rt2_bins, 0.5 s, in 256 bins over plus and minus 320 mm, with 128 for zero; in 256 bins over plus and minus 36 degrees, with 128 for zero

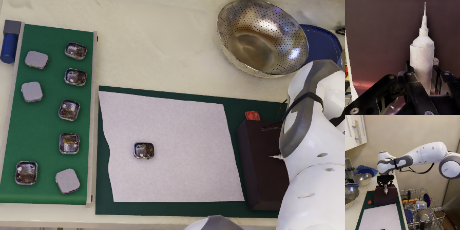R 492 -577 80, 0 1 -100, 100 -8 0, 27. Camera 145 -9 859, 49 -30 -82, -16 -96 25

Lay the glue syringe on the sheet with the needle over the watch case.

0 140 176 133 128 128 128 255
